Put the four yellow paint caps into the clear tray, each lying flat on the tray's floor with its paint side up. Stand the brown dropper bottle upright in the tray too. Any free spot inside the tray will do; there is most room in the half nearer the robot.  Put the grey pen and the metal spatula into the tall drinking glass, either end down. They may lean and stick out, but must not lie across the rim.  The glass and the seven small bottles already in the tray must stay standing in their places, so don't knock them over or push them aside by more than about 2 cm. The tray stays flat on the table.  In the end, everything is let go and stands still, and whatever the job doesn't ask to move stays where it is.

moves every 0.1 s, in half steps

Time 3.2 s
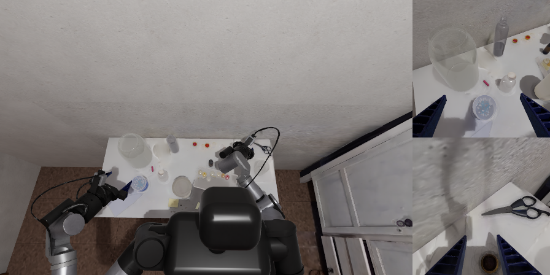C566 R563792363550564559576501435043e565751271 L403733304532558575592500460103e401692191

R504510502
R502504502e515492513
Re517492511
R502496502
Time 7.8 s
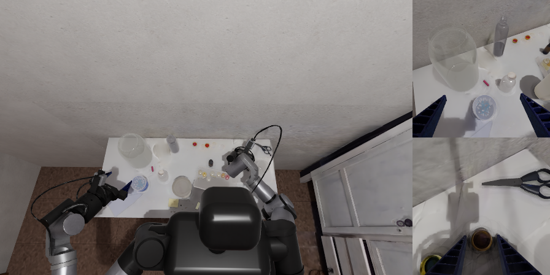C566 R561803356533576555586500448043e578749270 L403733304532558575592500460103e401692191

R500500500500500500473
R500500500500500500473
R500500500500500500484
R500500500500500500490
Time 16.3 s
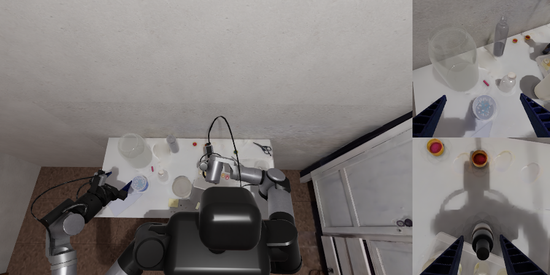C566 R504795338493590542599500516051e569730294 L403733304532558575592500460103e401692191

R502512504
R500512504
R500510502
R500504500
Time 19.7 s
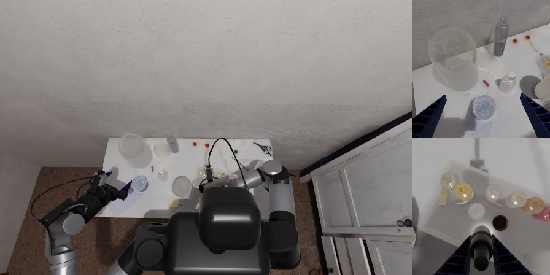C566 R504793307493590542599500516028e568720300 L403733304532558575592500460103e401692191

R500514502
R500516500e497486508
R500516500e495482510
R502510504
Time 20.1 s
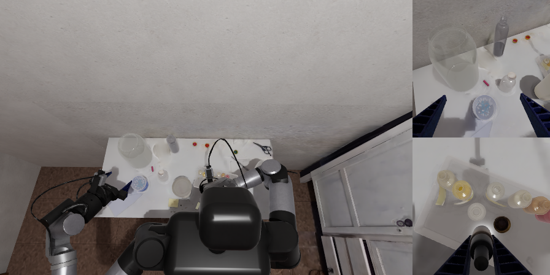C566 R504796307493590542599500516028e567719301 L403733304532558575592500460103e401692191

R502506502
hold
hold
hold
R500500500500500500514
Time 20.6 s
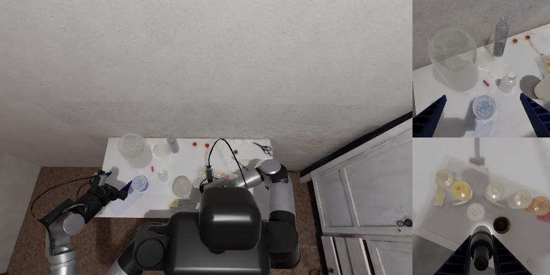C566 R504796307493590542599500516029e567719301 L403733304532558575592500460103e401692191

R500500500500500500513
R500500500500500500509
hold
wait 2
R500476498498498500500
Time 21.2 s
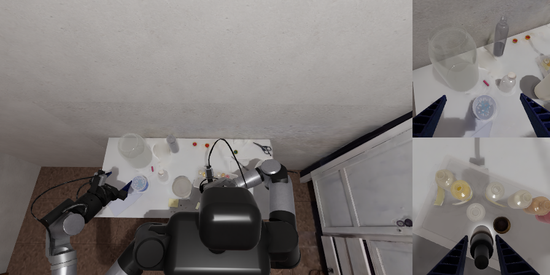C566 R504796307493591542599500516039e568718301 L403733304532558575592500460103e401692191

R500454498
R492436524502488502500
R489436545504478502500
R483454565508476505500e525448514
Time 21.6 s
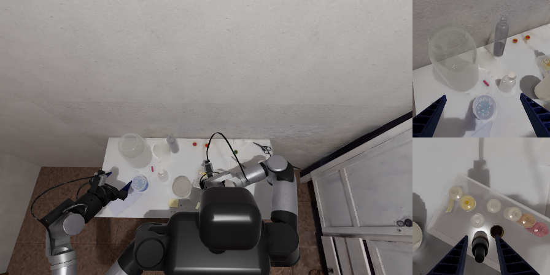C566 R502785313488590542596500527039e571711304 L403733304532558575592500460103e401692191

R483474569510476505500e526462506
R489486569508478503500
R487494569508480503500
R487498573510480505500
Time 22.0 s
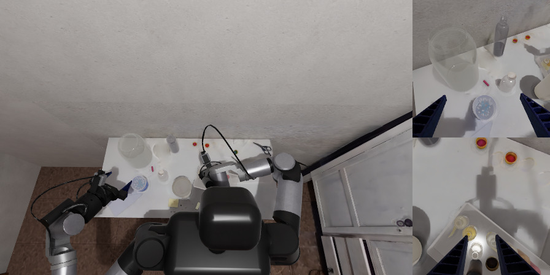C566 R499782327478587544590501543039e576705304 L403733304532558575592500460103e401692191

R489502571510480505500
R489506571510482505500
R487508571510482507500
R489510571510482507500e515514493
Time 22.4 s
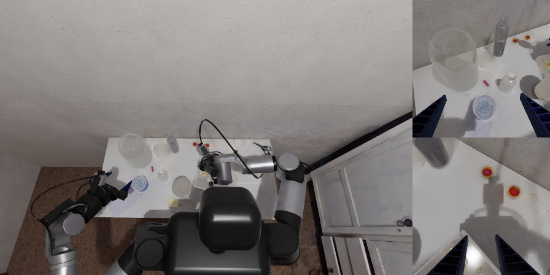C566 R496783341467582546582501557039e579704304 L403733304532558575592500460103e401692191

R489514569510482507500e509520493
R481514567509482509500
R481514565509482509500
R480524557509484509500
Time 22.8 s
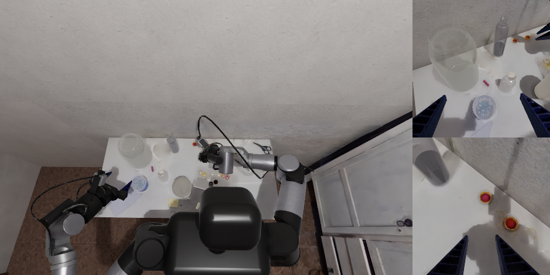C566 R491785355455576547573501569039e579707303 L403733304532558575592500460103e401692191

R481528547509490511500
R483526537509492509500
R488522529508492507500
R493516520504494504500
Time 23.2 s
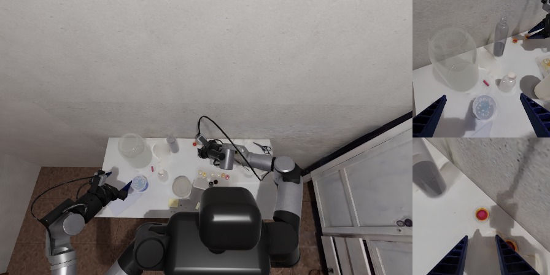C566 R488789363448570548568500573039e577711302 L403733304532558575592500460103e401692191

R493516512504498504500
R489514509504498506500e497526492
R490516505502498506500
R491510507502500504500
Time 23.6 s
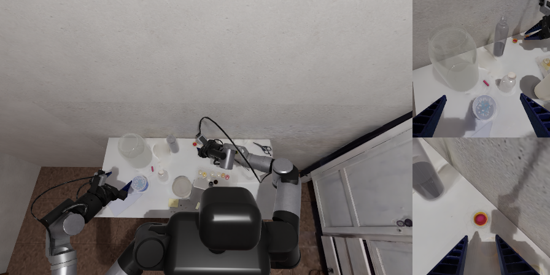C566 R486792365445567549567500574039e576715301 L403733304532558575592500460103e401692191

R492510505504498504500
R491508507504498504500
R493512508502498504500
R492508503
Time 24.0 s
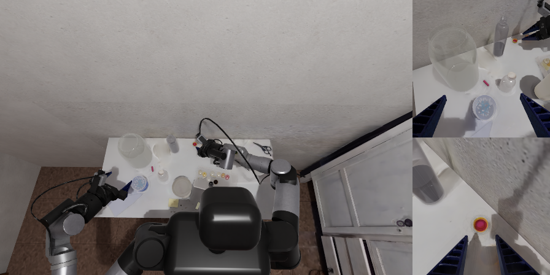C566 R485793367442564550566500575039e575717300 L403733304532558575592500460103e401692191

R498508500
R498504498
R498502496
hold
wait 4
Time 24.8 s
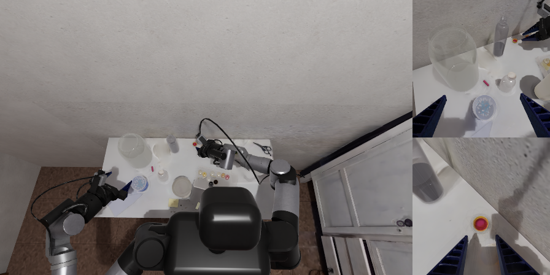C566 R485794366442564550566501575039e574717300 L403733304532558575592500460103e401692191

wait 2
R489512507
R481522513
R483526517
R489522517
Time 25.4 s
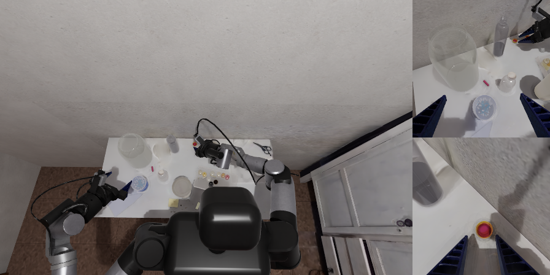C566 R481798368441564549565501576039e569719301 L403733304532558575592500460103e401692191

R491518515
R493514512
R497506508
R499506508
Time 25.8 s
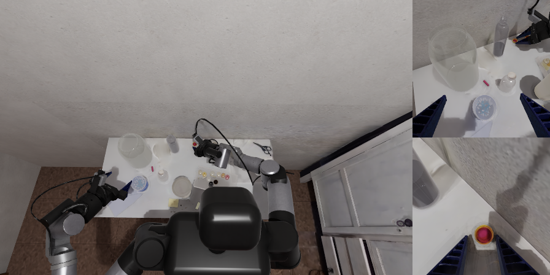C566 R479801370442564550566501575039e565720301 L403733304532558575592500460103e401692191

R495508508
R495510510
R495510510
R497508510
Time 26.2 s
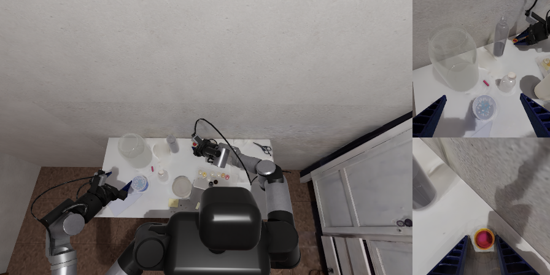C566 R478803371442564550566501575039e562720301 L403733304532558575592500460103e401692191

R500504506
R502502504
R504502502
R504502502
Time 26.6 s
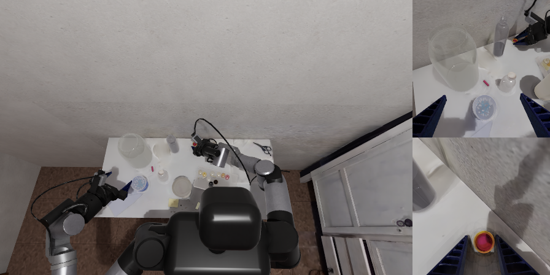C566 R478803371442564550566501575039e561720301 L403733304532558575592500460103e401692191

R504502500
R504502500
hold
hold
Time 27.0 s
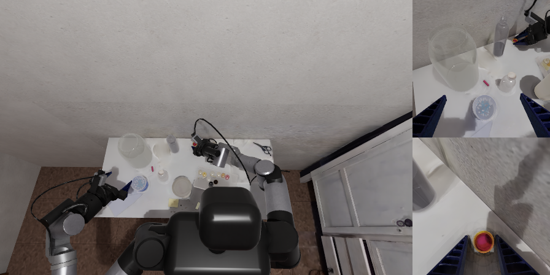C566 R478803371442564550565501576039e561720301 L403733304532558575592500460103e401692191

R502502500502500500476
R502502500502500500476
R500502498500500500486
R500500498500500500490
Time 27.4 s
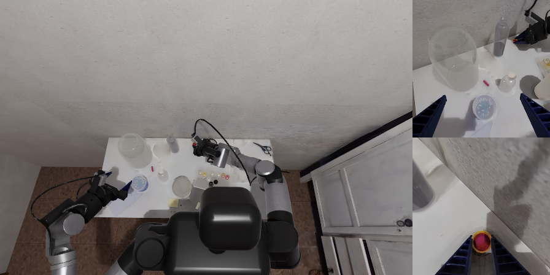C566 R478803371442564550565500576026e562720301 L403733304532558575592500460103e401692191

R500500498500500500490
R500500500500500500490
R505480492500494500490
R509460487502488500490
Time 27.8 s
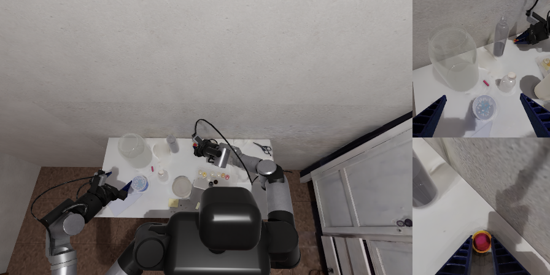C566 R479801370441564549564501577026e565719301 L403733304532558575592500460103e401692191

R520454471502486500490
R525460452502488500490
R530466448500490500490
R526470444500490502490
